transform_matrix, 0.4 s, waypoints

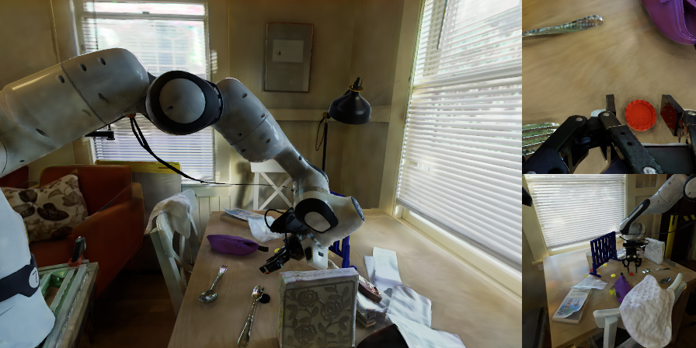R 572 130 23, -48 55 -69, 76 65 -2, 48. Camera 271 -519 484, 38 90 -22, 92 -39 1
matrix: -0.436 0.762 -0.479 0.572 0.531 0.647 0.546 0.130 0.726 -0.016 -0.687 0.023; gripper: 0.048

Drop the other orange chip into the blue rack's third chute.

matrix: -0.457 0.760 -0.463 0.575 0.535 0.650 0.540 0.133 0.711 -0.001 -0.703 0.016
